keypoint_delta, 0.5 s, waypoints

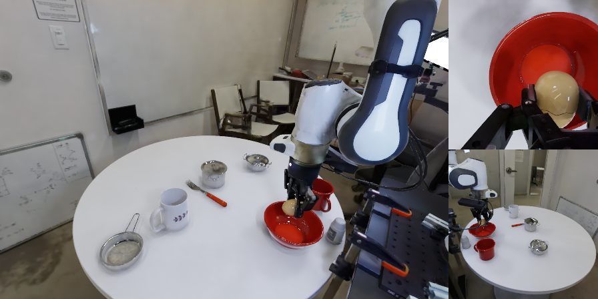R 217 415 457, 2 100 -2, 19 -2 -98, 44. Camera 510, 3 47 88, 100 -6 0

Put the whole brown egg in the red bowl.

R508572488503498465488501544
